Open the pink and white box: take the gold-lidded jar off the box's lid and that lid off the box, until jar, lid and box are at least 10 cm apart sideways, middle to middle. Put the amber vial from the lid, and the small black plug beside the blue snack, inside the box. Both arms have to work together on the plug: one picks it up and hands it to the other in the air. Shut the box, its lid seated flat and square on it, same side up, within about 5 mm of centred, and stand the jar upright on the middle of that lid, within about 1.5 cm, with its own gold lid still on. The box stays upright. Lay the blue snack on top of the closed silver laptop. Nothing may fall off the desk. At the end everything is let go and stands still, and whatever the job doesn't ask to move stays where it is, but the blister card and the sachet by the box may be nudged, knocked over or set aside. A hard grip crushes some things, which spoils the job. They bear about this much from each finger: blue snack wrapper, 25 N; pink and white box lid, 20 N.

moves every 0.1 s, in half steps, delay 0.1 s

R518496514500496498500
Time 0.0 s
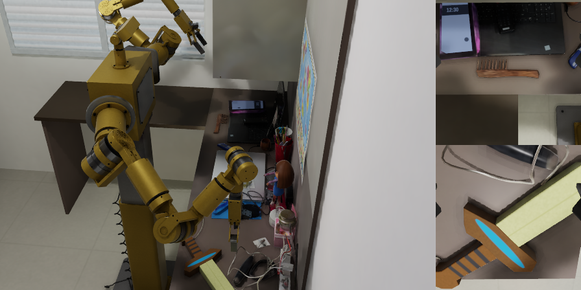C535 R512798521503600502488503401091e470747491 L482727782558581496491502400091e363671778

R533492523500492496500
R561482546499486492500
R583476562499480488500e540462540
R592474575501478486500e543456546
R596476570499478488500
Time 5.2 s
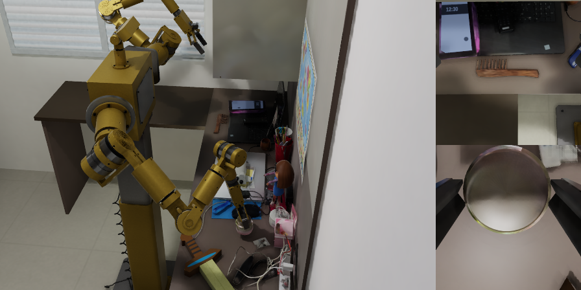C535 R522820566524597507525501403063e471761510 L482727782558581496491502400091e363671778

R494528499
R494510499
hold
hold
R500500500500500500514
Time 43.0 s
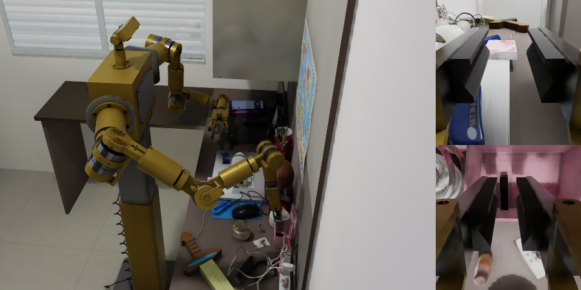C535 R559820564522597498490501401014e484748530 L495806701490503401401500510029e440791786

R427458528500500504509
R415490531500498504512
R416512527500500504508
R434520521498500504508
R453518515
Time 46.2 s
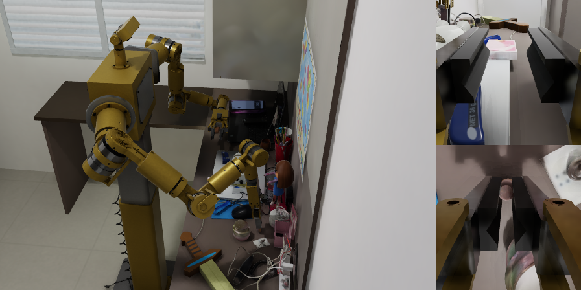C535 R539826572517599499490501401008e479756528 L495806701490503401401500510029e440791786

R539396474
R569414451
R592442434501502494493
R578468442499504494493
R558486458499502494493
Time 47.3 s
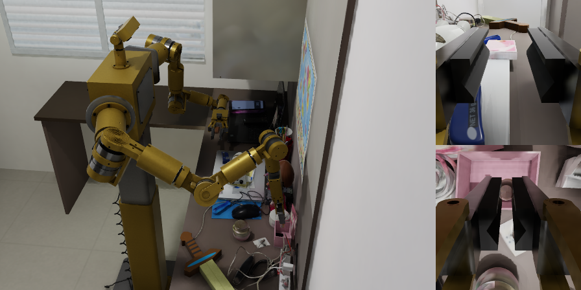C535 R560807558521598499490501401007e487740526 L495806701490503401401500510029e440791786

R502558498499500506493
R504570500499500506493
R502564502
R502554500
R504546500
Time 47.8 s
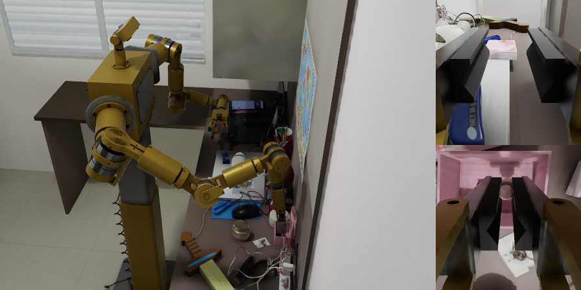C535 R561821557519598499490501401007e486744528 L495806701490503401401500510029e440791786

R502540500
R500522500
R498508500
hold
hold
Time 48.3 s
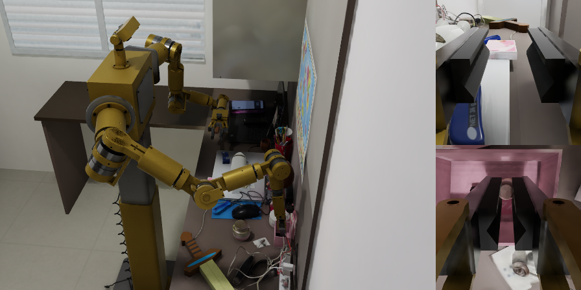C535 R562827557518598499490500401008e485746529 L495806701490503401401500510029e440791786

R500500500500502500515
R500500500500502500515
R498500500500500502513
hold
hold
hold
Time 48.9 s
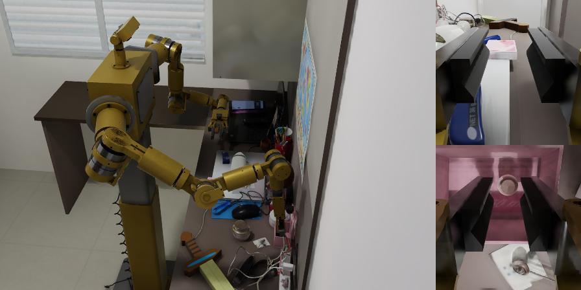C535 R562828557517598499489500401021e485745530 L495806701490503401401500510029e440791786

hold
R496478500
R494456501
R490430503500498498500
R484416504
R450432521496476500512
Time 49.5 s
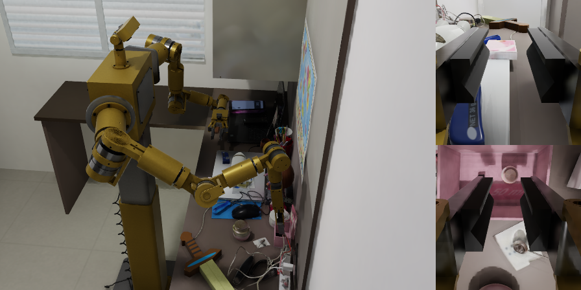C535 R559817558517598498490500401021e486743528 L495806701490503401401500510029e440791786

R416452541494454501512
R403470554492448501518
R402480559488446501512
R409488574488446501515
R417492587490448501510
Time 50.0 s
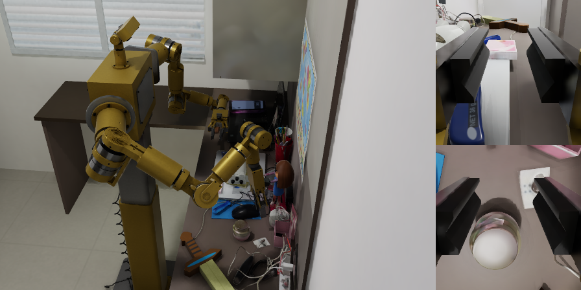C535 R537806570517599498531493405042e485745527 L495806701490503401401500510029e440791786

R424498598490450499513
R426502602488450499509
R427504606488450499512
R429504608488452499508
R429504608488452499511
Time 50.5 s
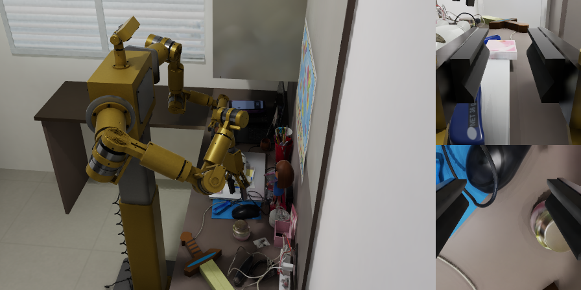C535 R517807595518598495569484430059e484746543 L495806701490503401401500510029e440791786

R427502608490450499508
R427512606490450499511
R428524604490450499507
R433546591494450499508
R440562579498454498505
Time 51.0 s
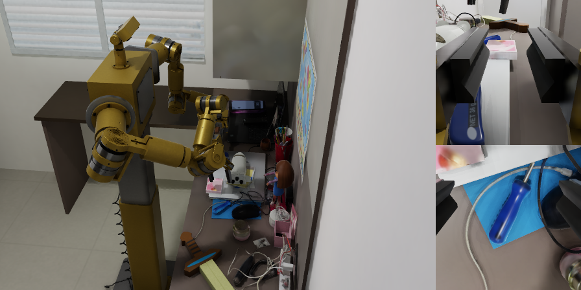C535 R499812621522597495592477469073e479745564 L495806701490503401401500510029e440791786

R455558553498466500505
R466544536498476500500
R484522516500488500500
R492508505
hold
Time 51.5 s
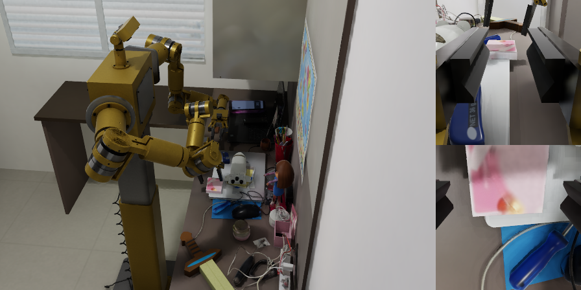C535 R491822632524597499597476491077e475750569 L495806701490503401401500510029e440791786

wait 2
R506516499
R510530499498502500500
R510538495
R508540497
R506532495
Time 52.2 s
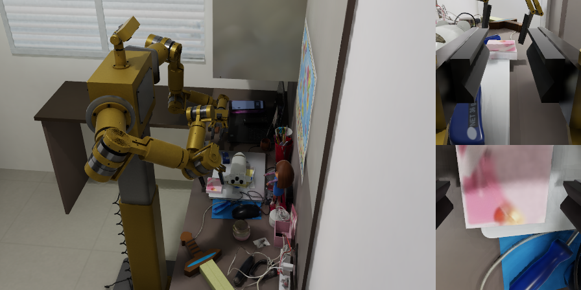C535 R492828632524597499597476491077e474752569 L495806701490503401401500510029e440791786

R504524496
R502512498
R500504498
hold
hold
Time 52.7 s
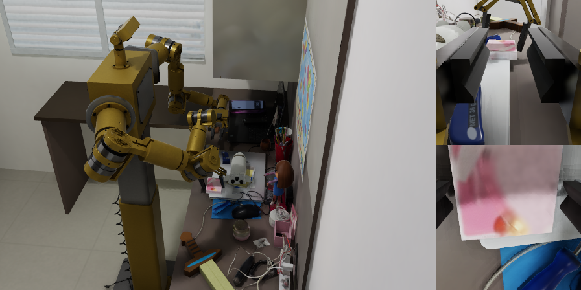C535 R493832632523597499597477491077e473754568 L495806701490503401401500510029e440791786

R500504500
R500506500
R500504500498500502495
R500502500500500502495
R500500500500500500495
R500500500500500500493
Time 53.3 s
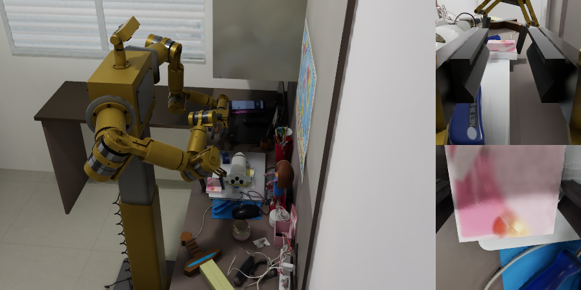C535 R493833632523597498597477491073e473754568 L495806701490503401401500510029e440791786

R500498502500500500493
R500500498500500500493
R500500500500500500493
R500500500500500500495
R500500500500500500495
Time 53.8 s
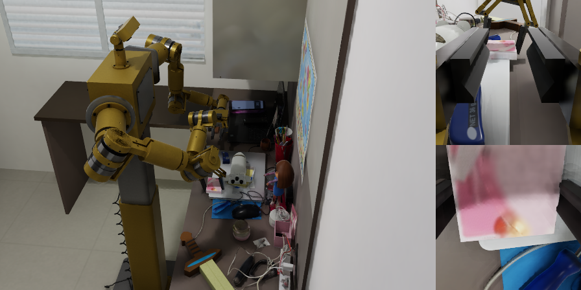C535 R493833632523597498597477491069e473754568 L495806701490503401401500510029e440791786

R500500500500500500507
hold
hold
hold
R500478500
R498454500
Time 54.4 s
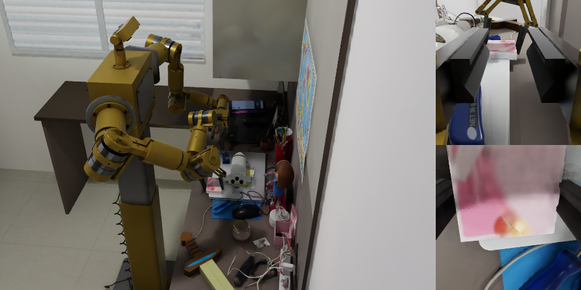C535 R493832631523597498597477491069e474753567 L495806701490503401401500510029e440791786

R518432478
R537422454
R563434425
R573448410
R580458399
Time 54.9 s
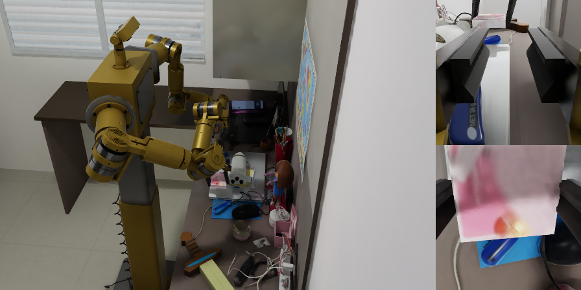C535 R500816621522598499597478492069e480747559 L495806701490503401401500510029e440791786

R584462399
R588472400
R590478400
R592488402
R595496406
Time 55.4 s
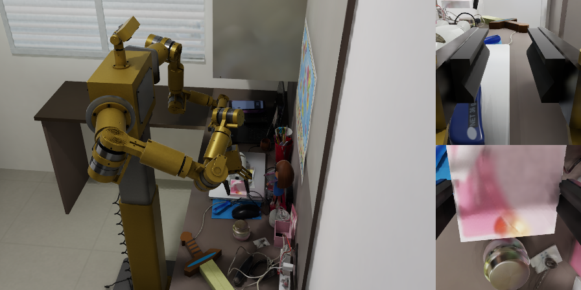C535 R521809597523597499597477493069e486741537 L495806701490503401401500510029e440791786

R595504408500506500500
R595506408500506500500
R587520412
R580530417
R554536438
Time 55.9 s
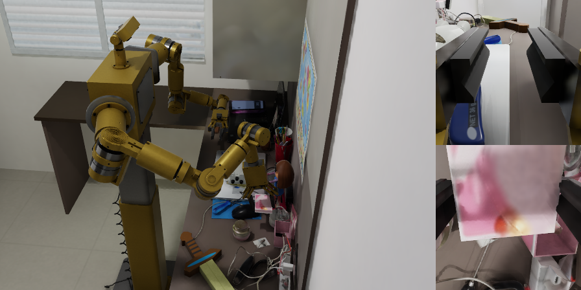C535 R545811575523597499597477491069e487737523 L495806701490503401401500510029e440791786

R531538454
R512524479
R501508492
hold
hold
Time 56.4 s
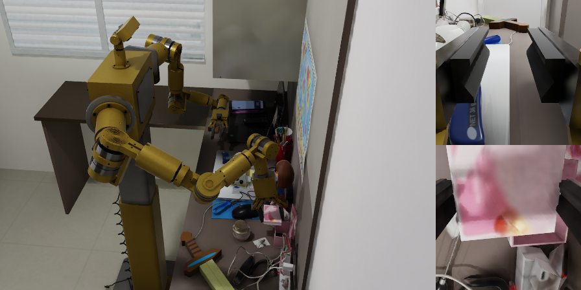C535 R552817567523597498597477490069e486738519 L495806701490503401401500510029e440791786

R510504485500502496500
R521508470499502492500
R528510457499502490500
R533512450497502490500
R528514457497502492500
R521514470
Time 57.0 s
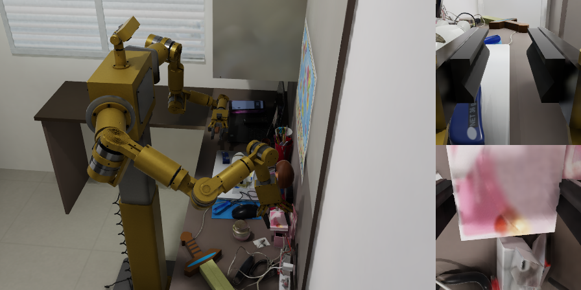C535 R558819560530595497595470489069e484740514 L495806701490503401401500510029e440791786

R514514480
R511514489
R506508495
hold
hold
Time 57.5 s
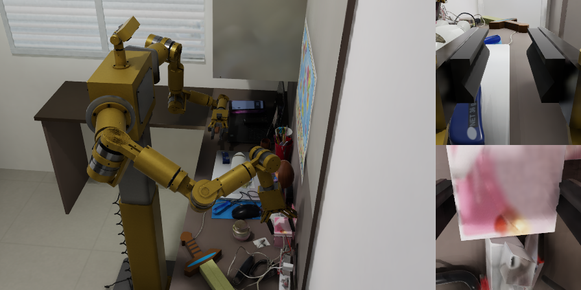C535 R561821556531595496594469489069e483741513 L495806701490503401401500510029e440791786

hold
R500500500500500500514
R500500500500500500508
hold
hold
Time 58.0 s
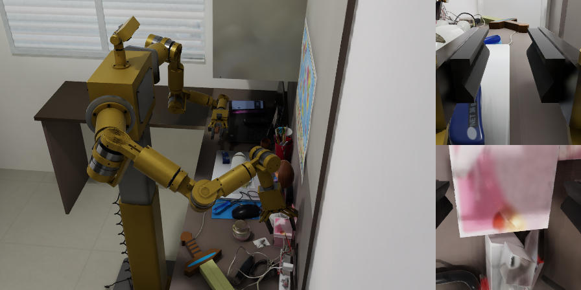C535 R561821556531595496594469489078e483741513 L495806701490503401401500510029e440791786

hold
hold
R494478501
R486460501
R473450507504512502500
R457448509508526503500
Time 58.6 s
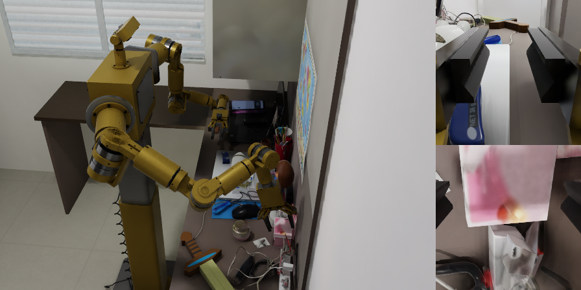C535 R559817556530595496594470487078e483739512 L495806701490503401401500510029e440791786

R445462514513538507500
R437476517517546510500
R436486519519550508495
R435492517517550506495
R435502515517550504495
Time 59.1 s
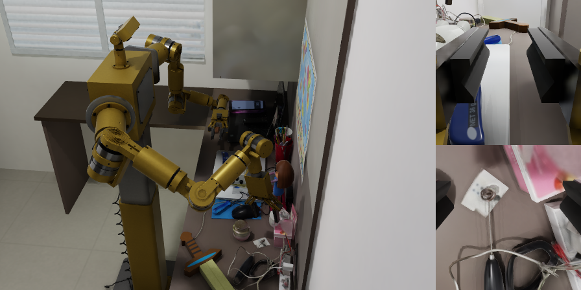C535 R543809560523597499582481446075e483740511 L495806701490503401401500510029e440791786

R437506515518550502500
R437514511518550500500
R437520511516550500500
R439520510514548501500
R445520512514544499500
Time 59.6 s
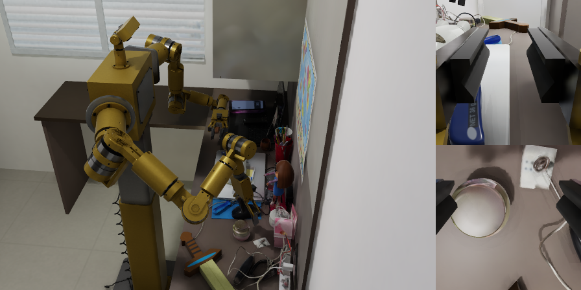C535 R527811564522597505546494411073e478748507 L495806701490503401401500510029e440791786

R459516508512532499500
R468512505508522499500
R484506502502512500500
R494502501
hold
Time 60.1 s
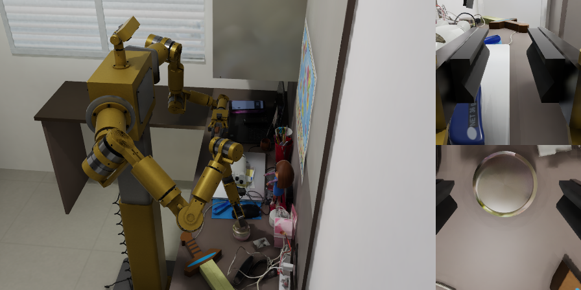C535 R519813565524597507524501403073e474754505 L495806701490503401401500510029e440791786

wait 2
R502514502
R504528504
R502542504
R502548504
R502542502
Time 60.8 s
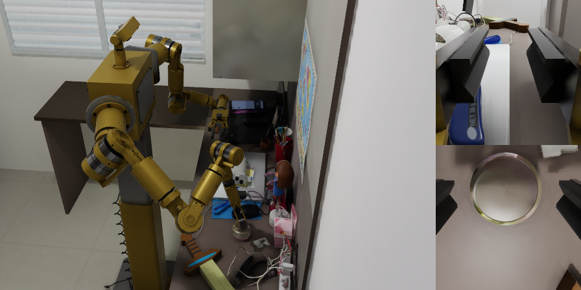C535 R520819566525597507524500403073e472756505 L495806701490503401401500510029e440791786

R502534502e491506491
R500520500e497498492
R500506498
hold
hold
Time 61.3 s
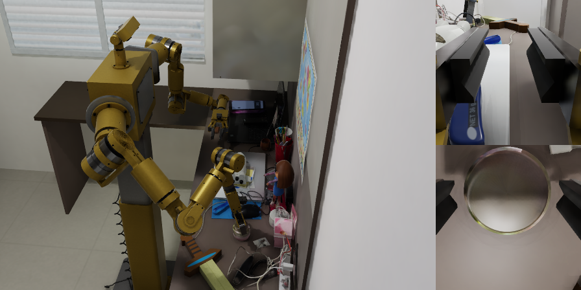C535 R521825566524597507525500403073e470758504 L495806701490503401401500510029e440791786

R500500500502500500473
R500500500502500500473
R502500498500500500482
R500500500500500500484
R500500500500500500484
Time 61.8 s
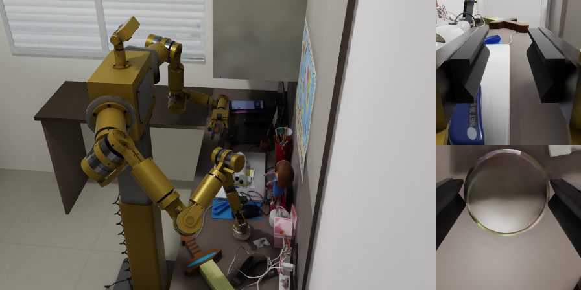C535 R521825566524597507525501403062e471757504 L495806701490503401401500510029e440791786

R498500500500500500484
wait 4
R504478500
R506456499
R530426497
R550408497
R584416493
R608432491
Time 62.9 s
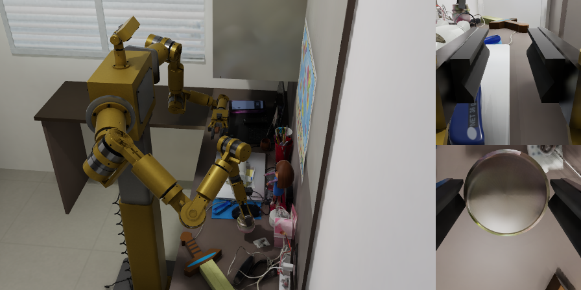C535 R528811564524597506525500403062e477750507 L495806701490503401401500510029e440791786

R617452488
R619466487
R605486489
R594496492
R554512498
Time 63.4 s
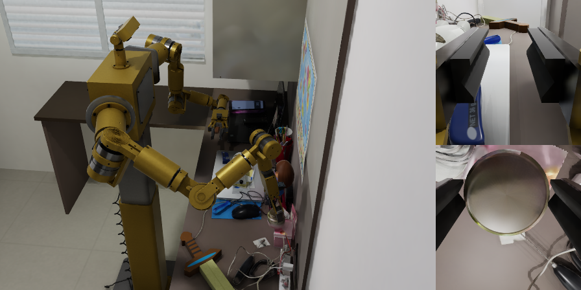C535 R556803560524597507525500403062e485739515 L495806701490503401401500510029e440791786

R521522504
R504518502
R498508500
hold
hold
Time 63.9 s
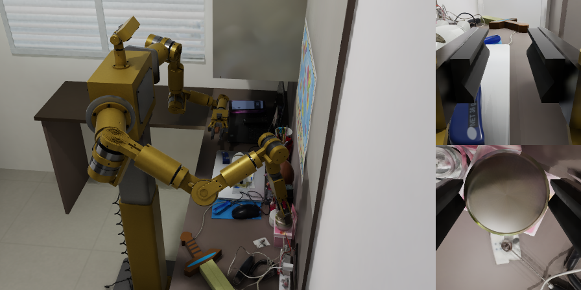C535 R561805560524597507524501403062e486737519 L495806701490503401401500510029e440791786

R500500500500500502514
R500500500500500502509
R500500502500500500507
hold
hold
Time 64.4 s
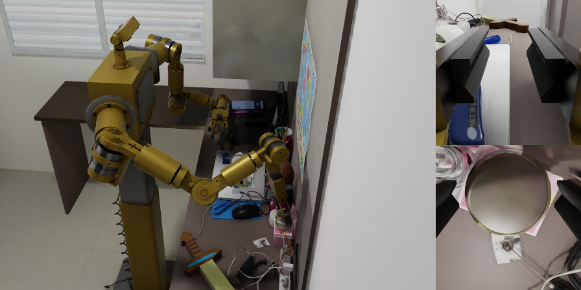C535 R561806561524597507524501403070e486737519 L495806701490503401401500510029e440791786

hold
R494478499
R488456497
R460444480
R432444463
R418458446
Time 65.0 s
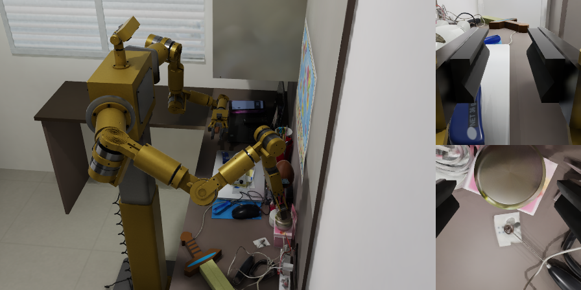C535 R555797559524597507525501403070e486735515 L495806701490503401401500510029e440791786

R410470443
R429480451
R450486461
R476494480
R495500490
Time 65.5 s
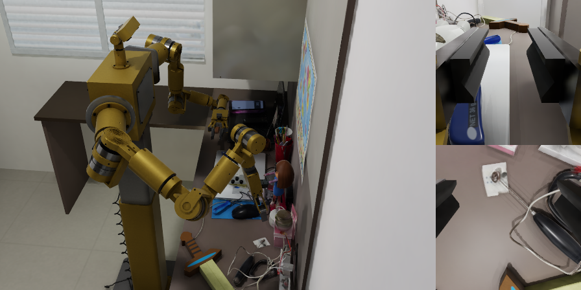C535 R537790548524597507525501403070e480736500 L495806701490503401401500510029e440791786

hold
hold
hold
hold
hold
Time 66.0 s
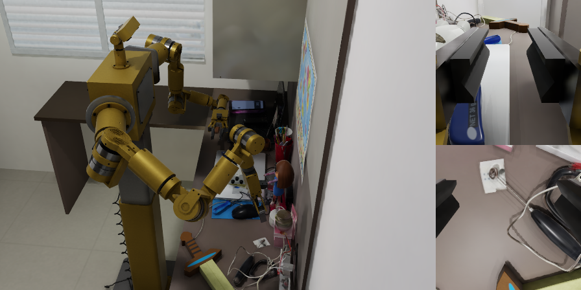C535 R536790548524597507525501403070e479736499 L495806701490503401401500510029e440791786

hold
hold
hold
hold
hold
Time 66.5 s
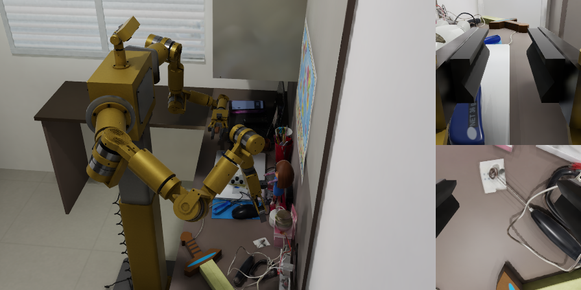C535 R536790548524597507525501403070e479736499 L495806701490503401401500510029e440791786

hold
hold
hold
hold
hold
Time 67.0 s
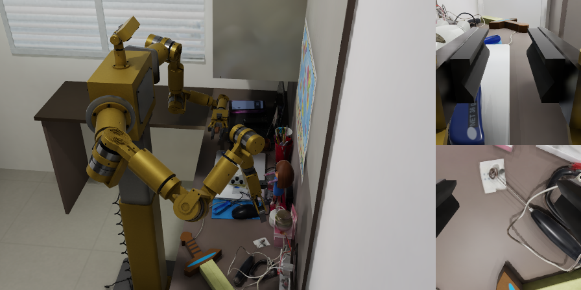C535 R536790548524597507525501403070e479736499 L495806701490503401401500510029e440791786

done
